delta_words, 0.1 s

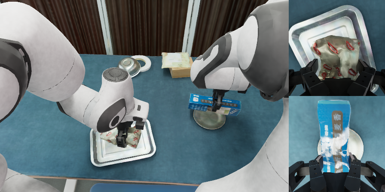R 274 733 562, 1 100 0, -21 0 -98, 45. L -82 760 432, 1 100 -1, -15 -1 -99, 78. Camera 819, -1 77 64, 100 2 0

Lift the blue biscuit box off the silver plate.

R right 15 up 1 near 41 ccw 5 close 40 L left 29 up 1 away 1 tipaway 0
